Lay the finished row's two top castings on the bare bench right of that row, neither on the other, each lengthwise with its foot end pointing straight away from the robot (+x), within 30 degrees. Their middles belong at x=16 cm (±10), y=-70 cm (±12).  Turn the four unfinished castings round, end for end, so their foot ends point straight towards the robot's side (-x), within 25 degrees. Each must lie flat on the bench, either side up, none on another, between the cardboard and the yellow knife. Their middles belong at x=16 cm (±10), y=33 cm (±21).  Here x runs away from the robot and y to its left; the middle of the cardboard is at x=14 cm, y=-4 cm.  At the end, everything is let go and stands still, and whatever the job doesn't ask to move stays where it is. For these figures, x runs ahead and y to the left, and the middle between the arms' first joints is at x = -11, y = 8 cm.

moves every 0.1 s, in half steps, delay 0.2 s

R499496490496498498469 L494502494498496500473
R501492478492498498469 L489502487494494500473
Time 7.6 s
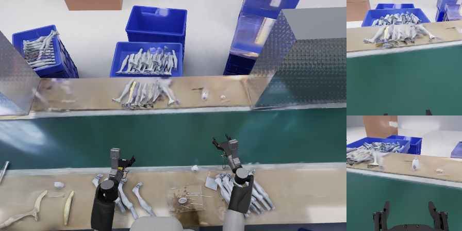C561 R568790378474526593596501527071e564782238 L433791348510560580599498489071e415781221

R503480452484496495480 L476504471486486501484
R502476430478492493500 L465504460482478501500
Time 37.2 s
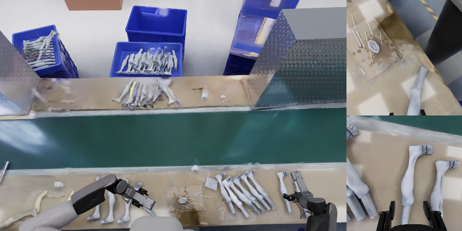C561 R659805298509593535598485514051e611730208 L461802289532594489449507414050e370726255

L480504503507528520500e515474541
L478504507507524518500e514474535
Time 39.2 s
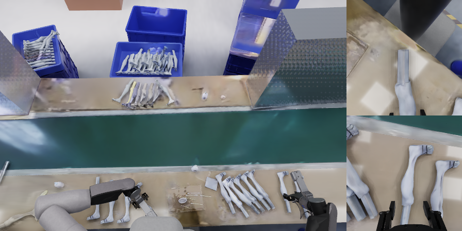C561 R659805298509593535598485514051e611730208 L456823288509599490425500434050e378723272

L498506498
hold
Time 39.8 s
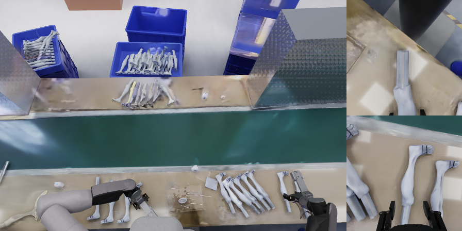C561 R659805298509593535598485514051e611730208 L456825288509599490425500434037e379724272

L500500500500500500469
L500478500500500500469
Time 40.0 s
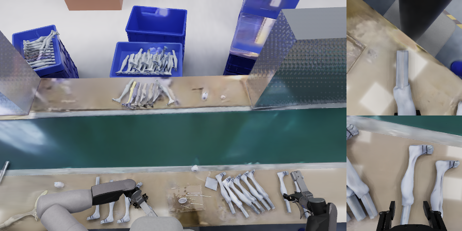C561 R659805298509593535598485514051e611730208 L456825288509599490425500434032e379724272

L500454500500500500469
L504436504502490500490e490462495
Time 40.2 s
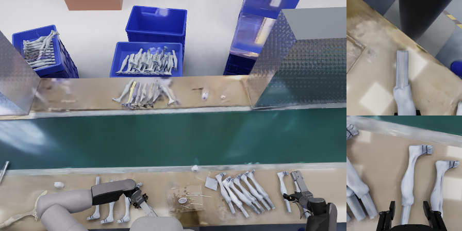C561 R659805298509593535598485514051e611730208 L456824287509599489425499434032e379724272

L504430508502478500490e487458491
L507450512502456500490
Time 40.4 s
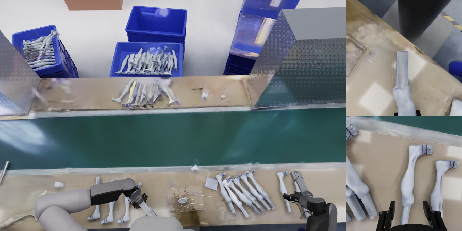C561 R659805298509593535598485514051e611730208 L456818287509599489428499431032e378721271

L509472513502434500490
L513488509502418498490
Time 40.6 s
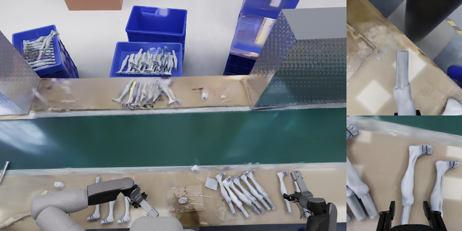C561 R659805298509593535598485514051e611730208 L456812288510599491439499420032e377719270

L514494507500408498490
L514498505498406498490
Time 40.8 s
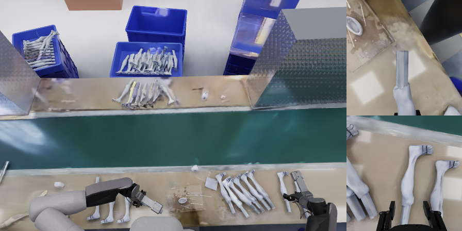C561 R659805298509593535598485514051e611730208 L457811290512599495459500409032e376720269

L514500505500406498490
L511500509500400502490
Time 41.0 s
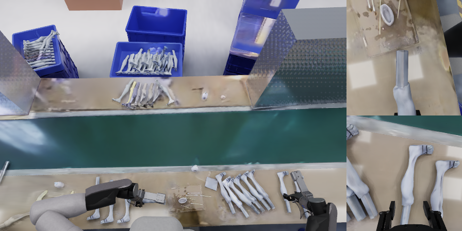C561 R659805298509593535598485514051e611730208 L459811291514599500500500400032e375725267

L503498514500378506490e522500533
L493500514497354510490e531500542
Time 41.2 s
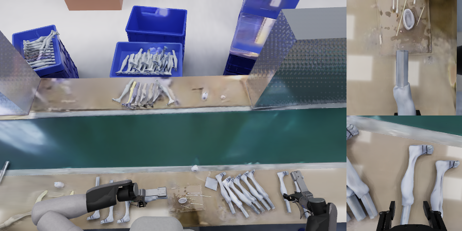C561 R659805298509593535598485514051e611730208 L462811292518598503517500401032e376726267

L479504513491330515490e539502554
L456508509483310523490e550506563
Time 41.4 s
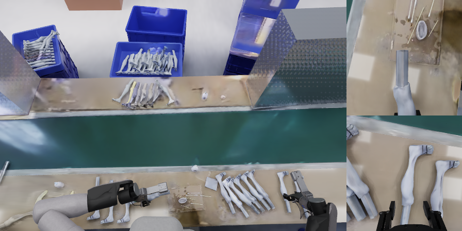C561 R659805298509593535598485514051e611730208 L468810294524597507533499406032e377726269

L436516502476298530490e560514568
L421522489468304532490e564518566
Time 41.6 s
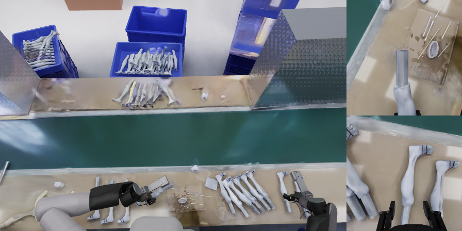C561 R659805298509593535598485514051e611730208 L473808296528595513552496415032e378726271

L422524475466324530490e564516562
L440534464471370524490e553520547
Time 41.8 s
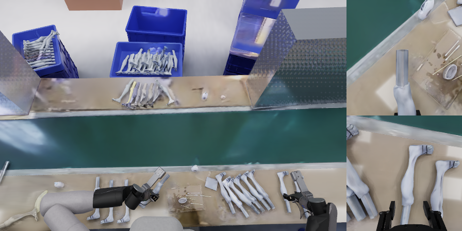C561 R659805298509593535598485514051e611730208 L472808301519596521589492455032e383728276

L464542468481414515490e542522531
L491556483492468506490
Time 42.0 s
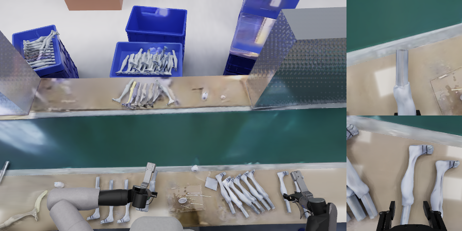C561 R659805298509593535598485514051e611730208 L467810300507598519599495489032e386729279

L500566494
L500554496
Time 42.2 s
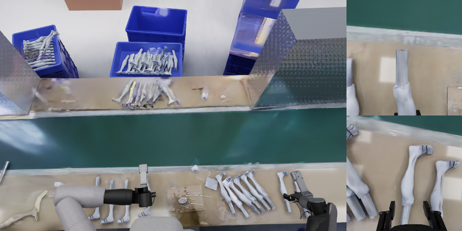C561 R659805298509593535598485514051e611730208 L464816297498599515599500515032e390732282

L500536496
L502516500
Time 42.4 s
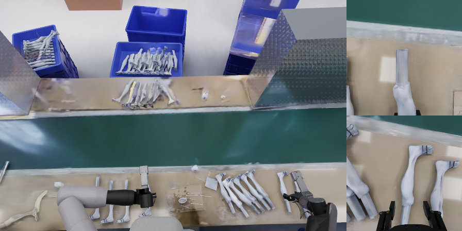C561 R659805298509593535598485514051e611730208 L464821297498599515599500514032e391733282

L502506500
hold
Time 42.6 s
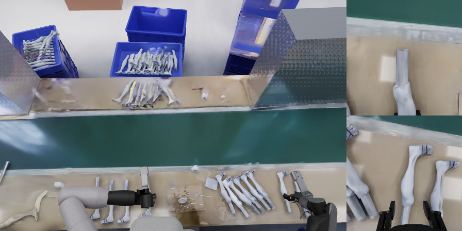C561 R659805298509593535598485514051e611730208 L464825297497599514599501515032e392735282

hold
hold
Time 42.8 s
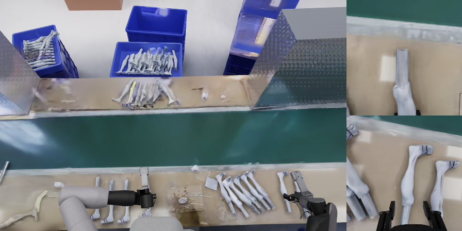C561 R659805298509593535598485514051e611730208 L464825297498599514599500515032e392735282

L502500500500500500520
L502498500500500500520
L502474496500500500517
L502450492
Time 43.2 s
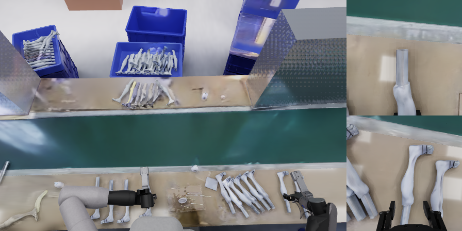C561 R659805298509593535598485514051e611730208 L464825297498599514599500514048e392735282

L504438496
L502440496
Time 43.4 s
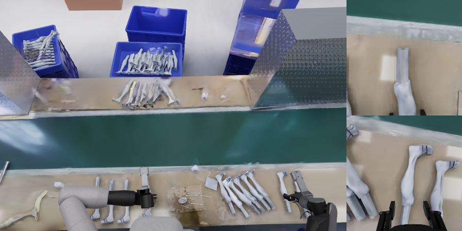C561 R659805298509593535598485514051e611730208 L464820295497599514599501515051e392733282

L502446496
L502454498
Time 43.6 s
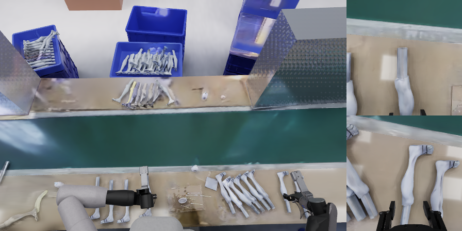C561 R659805298509593535598485514051e611730208 L465816295497599513599501515051e391731283

L500474502
L498490498
